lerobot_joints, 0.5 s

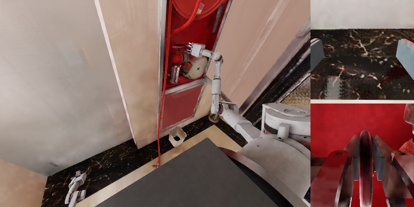R joints 151 -53 -73 -62 53 53 53, 846 -720 1254, 100 -2 0, 0 0 -100, 14. L joints -92 -98 85 -50 29 5 -19, 641 405 416, 73 2 -68, 0 -100 -2, 78. Torso joints 490. Base. Head -29 41. Camera 102 -27 1452, 66 -35 -66, -47 -88 0
{"right_j1.pos": 151.2, "right_j2.pos": -52.8, "right_j3.pos": -72.6, "right_j4.pos": -61.7, "right_j5.pos": 52.6, "right_j6.pos": 52.7, "right_j7.pos": 52.9, "right_grip.pos": 18, "left_j1.pos": -91.8, "left_j2.pos": -97.6, "left_j3.pos": 84.6, "left_j4.pos": -50.5, "left_j5.pos": 28.7, "left_j6.pos": 5.0, "left_j7.pos": -18.8, "left_grip.pos": 100, "t1.pos": 489.6, "forward.pos": 0.0, "left.pos": 0.0, "turn_left.pos": 0.0, "pan.pos": -28.6, "tilt.pos": 41.2}

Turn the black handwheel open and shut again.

{"right_j1.pos": 147.9, "right_j2.pos": -60.8, "right_j3.pos": -73.9, "right_j4.pos": -77.2, "right_j5.pos": 18.7, "right_j6.pos": 50.8, "right_j7.pos": 78.9, "right_grip.pos": 0, "left_j1.pos": -91.8, "left_j2.pos": -97.6, "left_j3.pos": 84.6, "left_j4.pos": -50.5, "left_j5.pos": 28.7, "left_j6.pos": 5.0, "left_j7.pos": -18.8, "left_grip.pos": 100, "t1.pos": 489.6, "forward.pos": 0.1, "left.pos": 0.0, "turn_left.pos": 0.1, "pan.pos": -28.5, "tilt.pos": 41.3}
